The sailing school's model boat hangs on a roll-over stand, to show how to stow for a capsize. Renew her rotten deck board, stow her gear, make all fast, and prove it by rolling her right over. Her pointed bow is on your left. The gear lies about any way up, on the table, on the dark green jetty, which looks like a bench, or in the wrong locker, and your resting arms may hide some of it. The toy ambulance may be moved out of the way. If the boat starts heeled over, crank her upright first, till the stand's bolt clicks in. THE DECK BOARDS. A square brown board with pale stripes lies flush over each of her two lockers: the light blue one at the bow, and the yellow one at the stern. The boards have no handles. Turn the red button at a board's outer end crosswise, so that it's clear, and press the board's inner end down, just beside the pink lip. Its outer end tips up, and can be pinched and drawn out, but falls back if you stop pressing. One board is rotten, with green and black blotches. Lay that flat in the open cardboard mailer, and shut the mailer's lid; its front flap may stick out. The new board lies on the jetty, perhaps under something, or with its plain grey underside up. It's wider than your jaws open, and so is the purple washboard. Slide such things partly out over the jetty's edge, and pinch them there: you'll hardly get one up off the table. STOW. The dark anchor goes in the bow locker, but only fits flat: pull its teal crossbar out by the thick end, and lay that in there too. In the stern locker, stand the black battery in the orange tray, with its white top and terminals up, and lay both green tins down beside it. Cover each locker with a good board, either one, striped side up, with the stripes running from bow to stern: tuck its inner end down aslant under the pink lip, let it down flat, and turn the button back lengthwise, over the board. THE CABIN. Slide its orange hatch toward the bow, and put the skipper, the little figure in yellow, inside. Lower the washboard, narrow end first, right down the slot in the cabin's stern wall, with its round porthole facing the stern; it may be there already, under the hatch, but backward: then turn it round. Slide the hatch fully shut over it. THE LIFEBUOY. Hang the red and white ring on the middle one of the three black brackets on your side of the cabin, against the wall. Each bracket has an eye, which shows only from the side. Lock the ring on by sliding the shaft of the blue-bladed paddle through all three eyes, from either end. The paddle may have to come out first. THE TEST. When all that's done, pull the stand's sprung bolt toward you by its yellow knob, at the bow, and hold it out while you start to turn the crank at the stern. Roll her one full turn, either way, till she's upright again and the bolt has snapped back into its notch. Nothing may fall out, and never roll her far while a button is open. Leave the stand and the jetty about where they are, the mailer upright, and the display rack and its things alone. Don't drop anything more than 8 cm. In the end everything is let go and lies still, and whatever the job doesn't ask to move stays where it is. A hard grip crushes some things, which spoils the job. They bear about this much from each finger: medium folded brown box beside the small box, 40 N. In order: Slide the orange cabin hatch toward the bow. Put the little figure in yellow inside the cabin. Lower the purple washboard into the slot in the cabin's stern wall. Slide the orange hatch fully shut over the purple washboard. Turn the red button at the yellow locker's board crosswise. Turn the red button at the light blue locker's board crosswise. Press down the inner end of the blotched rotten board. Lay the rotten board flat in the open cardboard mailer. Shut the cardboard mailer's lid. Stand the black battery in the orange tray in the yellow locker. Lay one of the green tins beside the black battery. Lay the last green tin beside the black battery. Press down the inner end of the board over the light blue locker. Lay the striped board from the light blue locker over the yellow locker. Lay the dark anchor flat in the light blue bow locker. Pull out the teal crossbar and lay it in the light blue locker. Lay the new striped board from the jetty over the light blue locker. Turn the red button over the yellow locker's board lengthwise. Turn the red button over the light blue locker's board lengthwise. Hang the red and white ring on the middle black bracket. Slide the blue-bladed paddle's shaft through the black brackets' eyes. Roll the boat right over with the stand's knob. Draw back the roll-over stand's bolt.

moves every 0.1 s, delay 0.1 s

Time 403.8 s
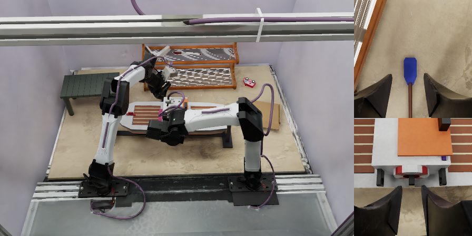C549 R497746460502547588600499499033 L482774534555579527543501410050

R502496493
R502497496
R501498499
R501498501
